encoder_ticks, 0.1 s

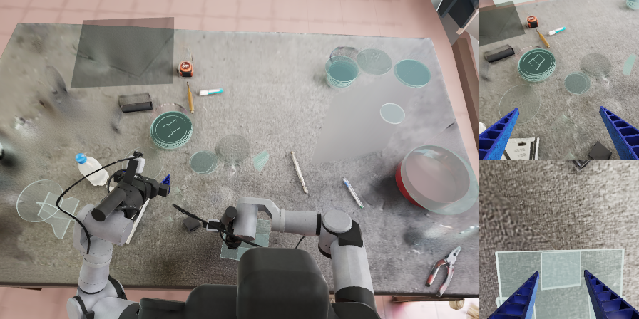R joints -74 -21 75 -89 -64 72 -90, 309 74 21, 2 24 -97, 100 -9 0, 58. L joints -14 47 30 -132 59 88 84, 439 327 308, 80 -19 -57, -25 -97 -3, 103. Camera 31 58 1263, 44 -1 -90, 3 -100 2
1205,1812,2906,1036,1314,2870,1029,58,1891,2586,2394,547,2714,3045,3002,103

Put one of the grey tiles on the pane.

1199,1808,2902,1024,1309,2878,1037,63,1891,2586,2394,547,2714,3045,3002,103
